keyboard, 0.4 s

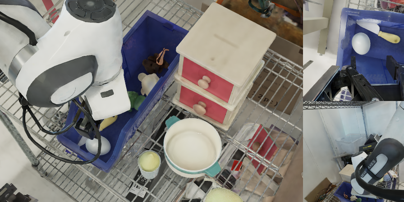R -105 797 373, -6 100 -5, 39 7 92, 54. Camera 917, 0 88 47, 100 0 0

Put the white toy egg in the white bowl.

> f19 w1 k2 q7 j2
